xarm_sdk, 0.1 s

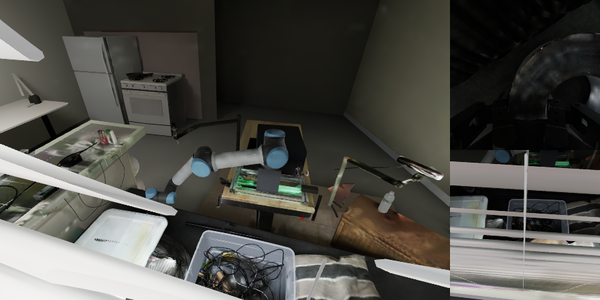R 230 -744 -284, -5 0 -100, -82 -57 4, 40. Camera 1152 -27 990, -82 -20 -53, -23 97 0
arm.set_servo_cartesian([230.2, -744.0, -283.8, 177.6, 1.4, -55.0])
arm.set_gripper_position(401)

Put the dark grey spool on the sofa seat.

arm.set_servo_cartesian([228.9, -744.1, -287.1, 177.5, 1.8, -55.0])
arm.set_gripper_position(681)
